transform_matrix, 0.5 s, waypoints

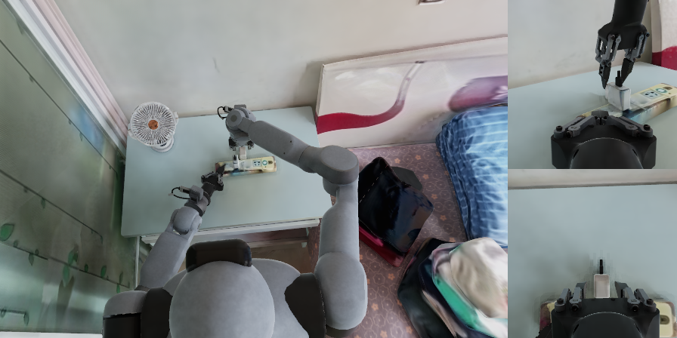R 634 -39 46, 22 1 -98, 0 -100 -1, 48. L 578 34 28, 82 -47 -31, -50 -87 0, 0. Camera -45 -48 1268, 43 -2 -90, -9 -100 -2
right matrix: 0.976 0.002 0.218 0.634 0.001 -1.000 0.007 -0.039 0.218 -0.006 -0.976 0.046; gripper: 0.048
left matrix: 0.271 -0.498 0.824 0.578 -0.160 -0.867 -0.471 0.034 0.949 -0.004 -0.315 0.028; gripper: 0.000

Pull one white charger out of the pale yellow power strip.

right matrix: 0.974 0.010 0.224 0.639 0.008 -1.000 0.009 -0.041 0.224 -0.007 -0.974 0.030
left matrix: 0.293 -0.489 0.821 0.572 -0.170 -0.872 -0.459 0.035 0.941 -0.005 -0.338 0.014
